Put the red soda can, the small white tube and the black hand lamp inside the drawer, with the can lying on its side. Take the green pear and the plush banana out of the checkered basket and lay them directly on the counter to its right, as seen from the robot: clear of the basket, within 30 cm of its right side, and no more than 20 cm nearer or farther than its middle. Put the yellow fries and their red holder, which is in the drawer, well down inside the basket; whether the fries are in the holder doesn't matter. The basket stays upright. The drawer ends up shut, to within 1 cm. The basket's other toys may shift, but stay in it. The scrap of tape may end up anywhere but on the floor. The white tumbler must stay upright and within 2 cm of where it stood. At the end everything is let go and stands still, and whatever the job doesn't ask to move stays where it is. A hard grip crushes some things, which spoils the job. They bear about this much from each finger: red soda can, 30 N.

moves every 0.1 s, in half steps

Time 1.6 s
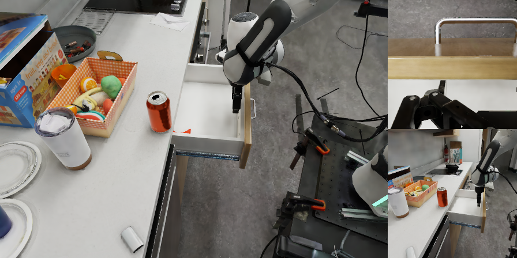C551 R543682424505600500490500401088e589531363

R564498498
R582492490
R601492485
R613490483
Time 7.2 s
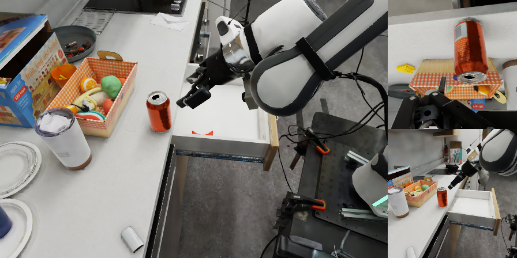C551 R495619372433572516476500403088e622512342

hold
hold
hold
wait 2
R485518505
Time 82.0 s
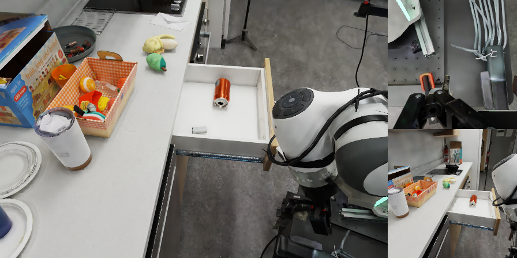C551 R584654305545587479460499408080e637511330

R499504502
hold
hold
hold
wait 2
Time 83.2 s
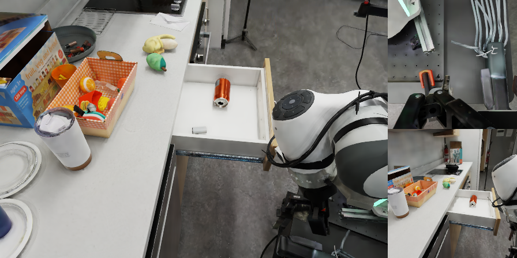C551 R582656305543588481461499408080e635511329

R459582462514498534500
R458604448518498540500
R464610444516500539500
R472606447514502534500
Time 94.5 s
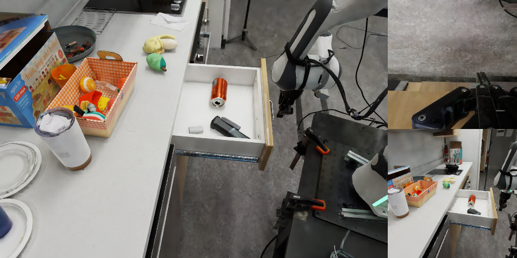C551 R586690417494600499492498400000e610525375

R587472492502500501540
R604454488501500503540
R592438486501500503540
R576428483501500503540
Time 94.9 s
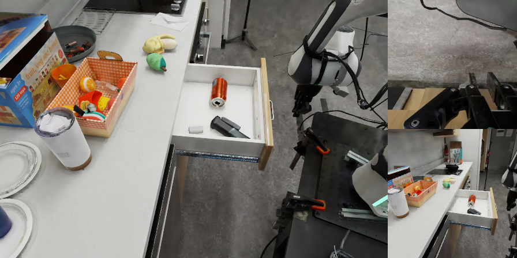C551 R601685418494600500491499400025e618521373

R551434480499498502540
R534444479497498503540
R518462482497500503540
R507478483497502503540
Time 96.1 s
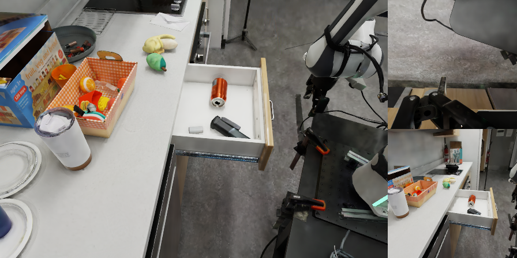C551 R607677415493600499493499400088e625515361

hold
hold
hold
R480514507500502500460
R459528511500502500460
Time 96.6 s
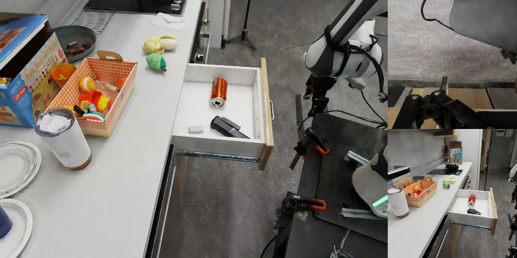C551 R606677415493600499492498400081e625515362

R439544518502502501460
R424558527502504501460
R419568534504504502460
R420574537504506500460
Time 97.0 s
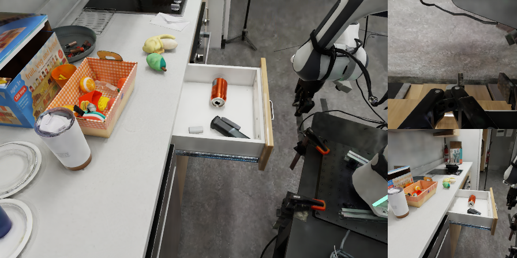C551 R596681416492600499493498400044e620518367

R424566534504506500460
R425558530503506499461
R436542526503504499470
R446532526504504500479
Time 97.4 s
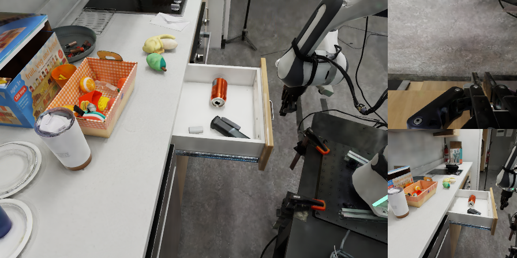C551 R586686418493600499492498400008e613523373

R459524522504504500488
R466520521
R469518518
R467518517
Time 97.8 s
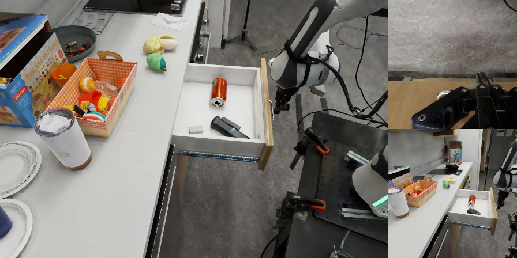C551 R581687419493600500491499400000e610524373

R459518516502502501500
R444518516501502503500
R422518518501500507500
R401518520501500509500
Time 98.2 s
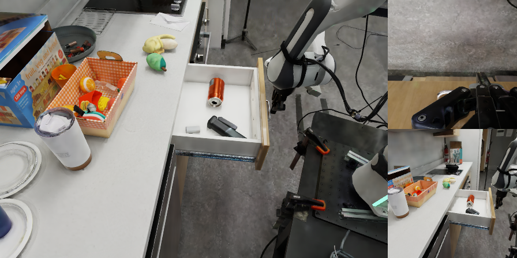C551 R577687420492600501490500400000e607525373

R374518522502500512500
R354516525501502513500
R339516525502502516500
R332516526501502518500
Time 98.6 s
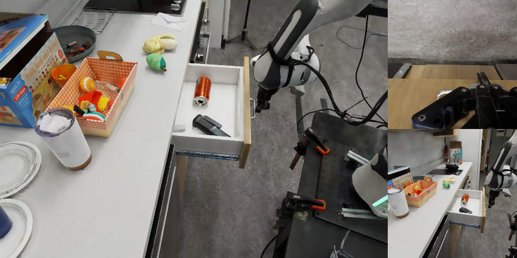C551 R561687422488599501491500400000e603528375

R330516526501502518500
R330516526501502520500
R330518524501502520500
R332518525501504520500
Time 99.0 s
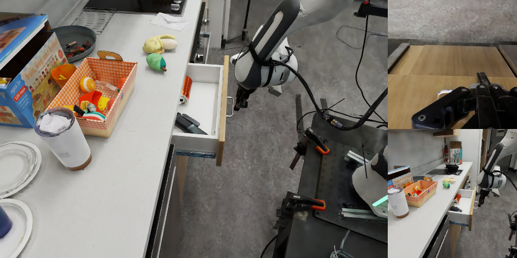C551 R541687424480598502492501400000e597532377

R332518525499504519500
R333518523499504519500
R339518523500504517500
R346518522500504517500
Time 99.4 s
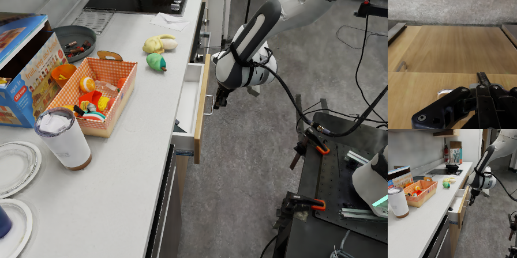C551 R522687426474597503492501400000e591538378

R367518519500504515500
R385518518499504513500
R405518515498504510500
R421520513499504508500
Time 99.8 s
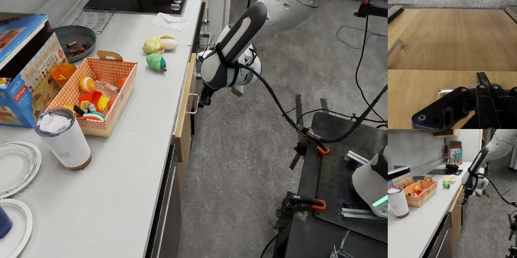C551 R508687427469595503491501400000e587542379

R433520511498502506500
R439522512
R442522511
R442522511
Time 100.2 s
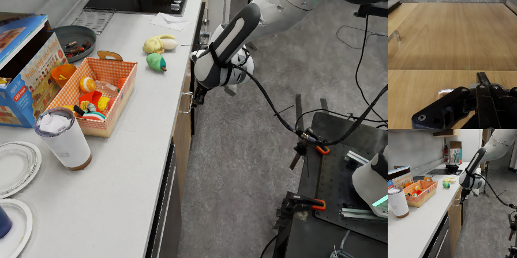C551 R502687428468595503491500400000e584545378

R452522511
R461522510
R470522509
R477522508
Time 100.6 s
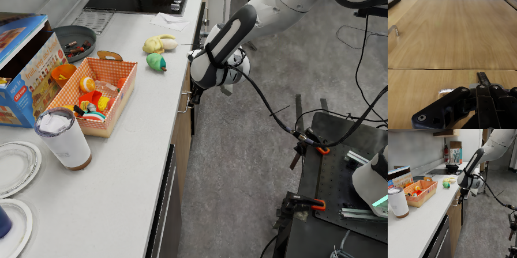C551 R499687428468595503491500400000e583546378

R480522507
R483520506
R483514504
R484510502
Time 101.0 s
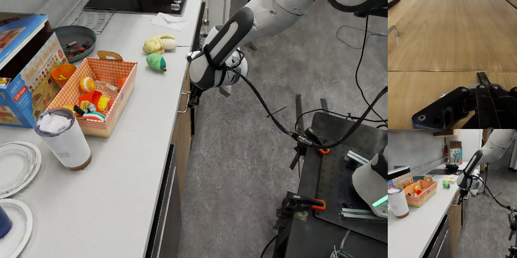C551 R498689429468595502491499400000e582548379

R487504501
R487500499
R490496498
R490494498
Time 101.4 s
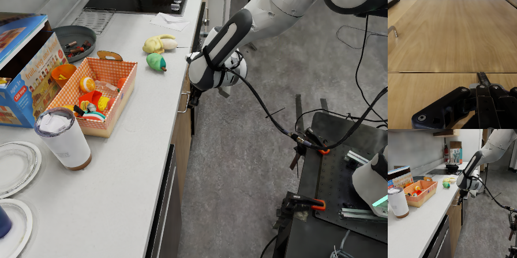C551 R498690429468595502491499400000e582549379

R490494498
R490494498
R490494498
R490494498
R490494498
R490494498
R490494498
R521492496
R551490493
R583470488501500503540
R616450485502500501540
R629434481501498498540
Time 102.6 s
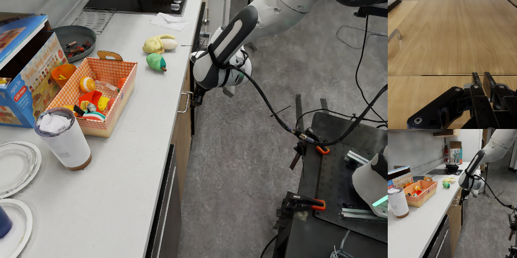C551 R503688430467594503489499401016e585546381

R626422476501498498540
R609428471501498498540
R595440468501498498540
R577462469501498498540
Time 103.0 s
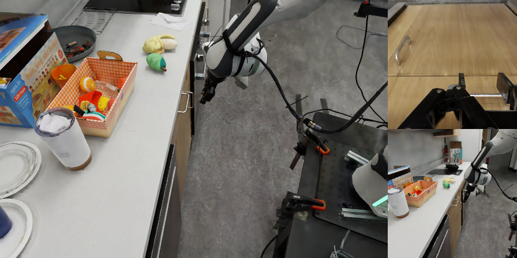C551 R512679430466594504489500401050e593537379

R564480470500496496540
R554492474500496496533
R550496477500496496525
R547498480499498497517
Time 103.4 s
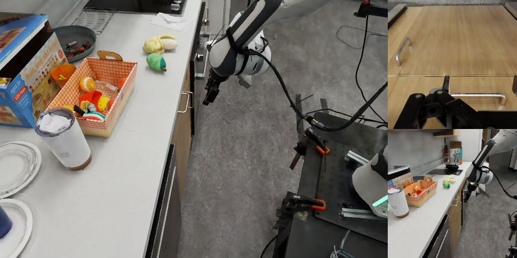C551 R514677429466594504489500401084e595535378

R544496481499498497508
R542496482
R535498484
R523502486
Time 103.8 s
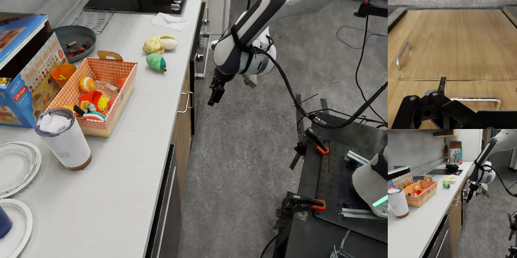C551 R518676428467594503490500400088e597533377

R510504491
R502504496
R497504501
R496504505
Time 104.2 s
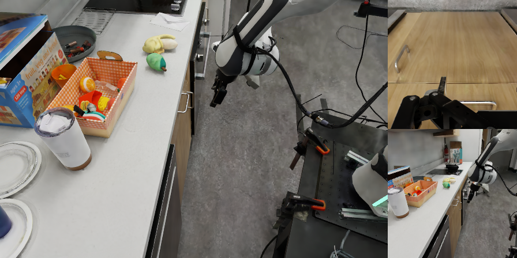C551 R520676426467594503490500400088e598532377

R496504505
R496504505
R496504505
R494504504
R495504502
R495504502
R495504502
R495504502
R494504504
R495502502
R497502503
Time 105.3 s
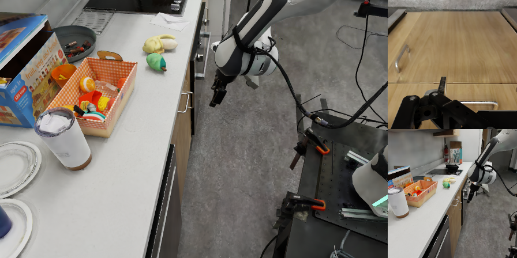C551 R519677427467594503490500401088e597533377

hold
hold
hold
hold
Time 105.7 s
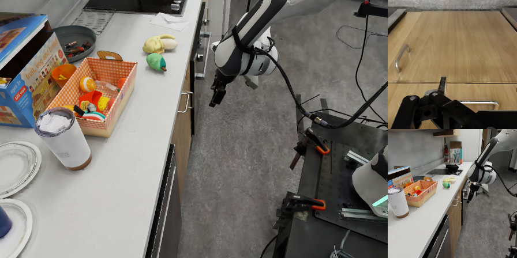C551 R519677427467594503490500401088e597533377

hold
hold
hold
hold
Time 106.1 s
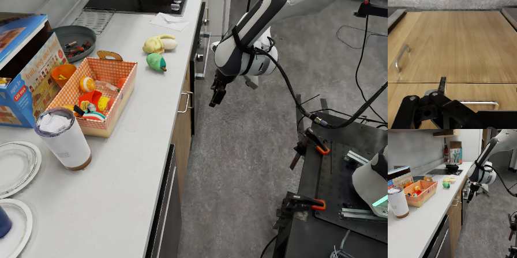C551 R519677427467594503490500401088e597533377

done
